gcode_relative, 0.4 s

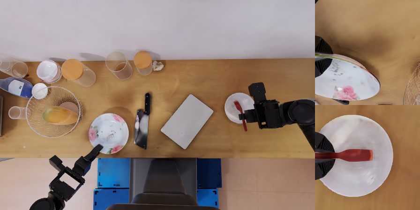R 335 -380 69, 0 0 -100, 18 -98 0, 10. L 171 317 38, 61 -38 -69, 59 -37 72, 5. Camera 295 7 917, 11 3 -99, 2 -100 -3

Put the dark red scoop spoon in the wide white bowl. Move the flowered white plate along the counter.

T1 G91 G1 X-0.5 Y0.6 Z-3.2 A0.0 B0.1 C0.0 S0.0
T2 G91 G1 X-0.2 Y-0.1 Z-3.9 A0.0 B0.0 C0.0 S0.0
